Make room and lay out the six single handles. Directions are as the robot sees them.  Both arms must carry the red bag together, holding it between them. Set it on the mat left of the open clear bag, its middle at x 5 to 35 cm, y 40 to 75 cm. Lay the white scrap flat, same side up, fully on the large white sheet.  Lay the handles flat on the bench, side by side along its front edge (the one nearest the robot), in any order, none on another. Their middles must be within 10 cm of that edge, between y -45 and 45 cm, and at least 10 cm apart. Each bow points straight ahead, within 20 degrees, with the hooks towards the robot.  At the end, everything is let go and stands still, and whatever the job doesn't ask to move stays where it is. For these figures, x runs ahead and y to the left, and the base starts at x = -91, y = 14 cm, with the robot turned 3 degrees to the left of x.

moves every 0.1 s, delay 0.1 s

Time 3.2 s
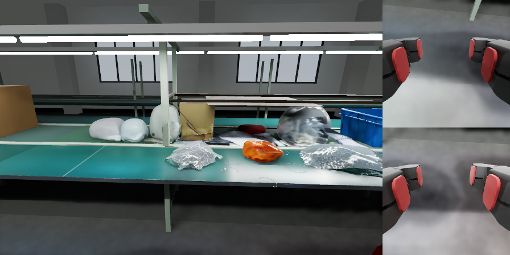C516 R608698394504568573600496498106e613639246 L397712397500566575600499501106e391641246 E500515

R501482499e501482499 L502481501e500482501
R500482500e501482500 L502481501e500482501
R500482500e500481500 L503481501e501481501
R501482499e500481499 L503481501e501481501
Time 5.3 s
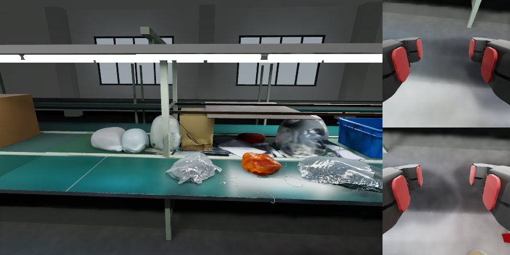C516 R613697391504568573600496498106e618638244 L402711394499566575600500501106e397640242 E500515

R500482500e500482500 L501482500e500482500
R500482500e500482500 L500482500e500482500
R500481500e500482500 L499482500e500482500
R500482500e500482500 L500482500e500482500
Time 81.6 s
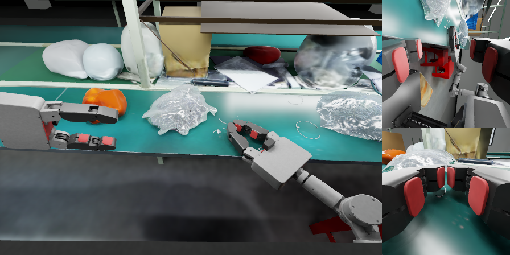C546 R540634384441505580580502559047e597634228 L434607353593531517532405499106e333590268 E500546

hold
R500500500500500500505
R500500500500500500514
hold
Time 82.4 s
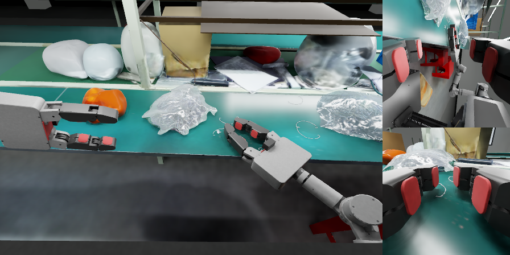C546 R540634384441505580580502559046e597634228 L434607353593531517532405499106e333590268 E500546

hold
R500500500500500500516
hold
R500501500500500500509
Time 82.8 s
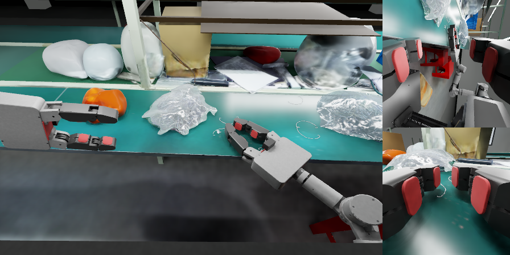C546 R540634384441505580580502559040e597634228 L434607353593531517532405499106e333590268 E500546

R500501500500500500511
hold
R500500500500500500515
R500500500500500500495
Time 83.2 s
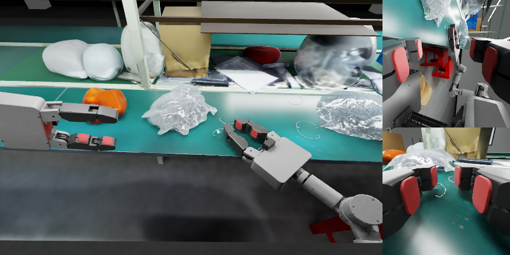C546 R540634384441505580580502559035e597634228 L434607353593531517532405499106e333590268 E500546

R500501500500500500508
R500501500500500500510
hold
R500500500500500500520
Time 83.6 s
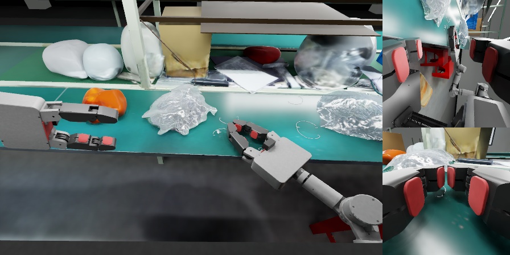C546 R540634384441505580580502559047e597634228 L434607353593531517532405499106e333590268 E500546

hold
R500501500500500500505
R500501500500500500515
hold
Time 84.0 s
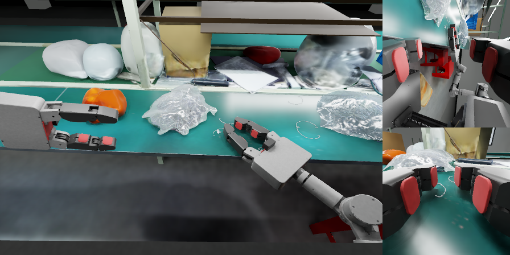C546 R540634384441505580580502559014e597634228 L434607353593531517532405499106e333590268 E500546

R500501500500500500521
R500500500500500500495
R500500500500500500508
R500501500500500500510
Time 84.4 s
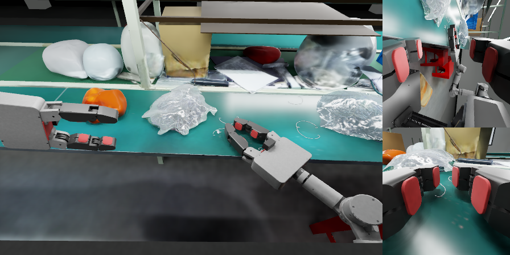C546 R540634384441505580580502559046e597634228 L434607353593531517532405499106e333590268 E500546

hold
R500500500500500500517
R500500500500500500495
hold
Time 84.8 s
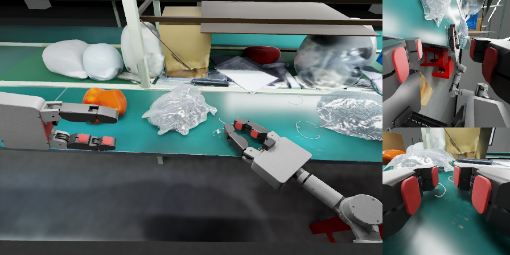C546 R540634384441505580580502559020e597634228 L434607353593531517532405499106e333590268 E500546

R500501500500500500524
hold
R500501500500500500517
hold
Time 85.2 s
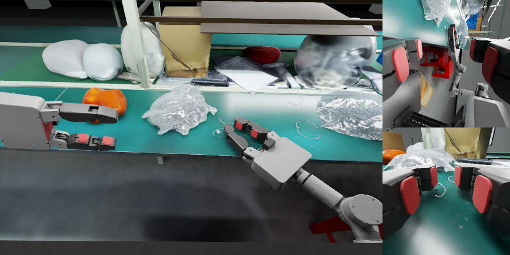C546 R540634384441505580580502559043e597634228 L434607353593531517532405499106e333590268 E500546

hold
R500500500500500500520
R500500500500500500495
R500501500500500500514
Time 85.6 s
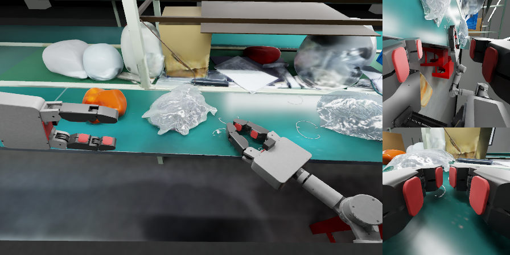C546 R540634384441505580580502559046e597634228 L434607353593531517532405499106e333590268 E500546

hold
hold
R500500500500500500522
hold
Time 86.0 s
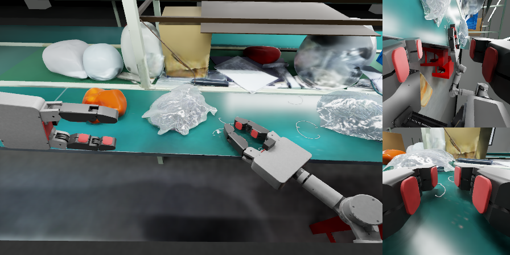C546 R540634384441505580580502559026e597634228 L434607353593531517532405499106e333590268 E500546

R500500500500500500513
hold
hold
R500501500500500500526
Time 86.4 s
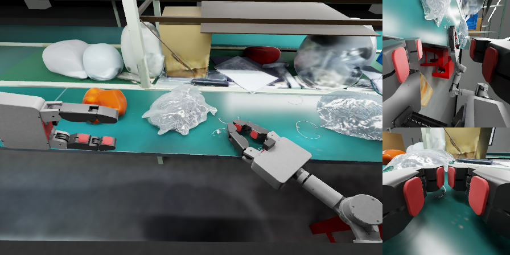C546 R540634384441505580580502559047e597634228 L434607353593531517532405499106e333590268 E500546

hold
R500500500500500500512
hold
hold
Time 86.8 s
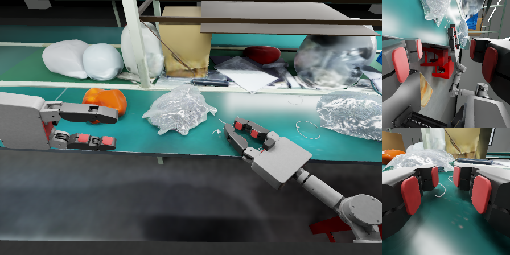C546 R540634384441505580580502559020e597634228 L434607353593531517532405499106e333590268 E500546

R499501500500500500524
hold
R500501500500500500511
hold
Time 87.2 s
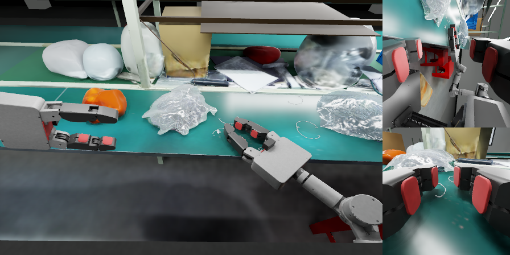C546 R540634384441505580580502559045e597634228 L434607353593531517532405499106e333590268 E500546

hold
R500500500500500500517
hold
R500500500500500500510
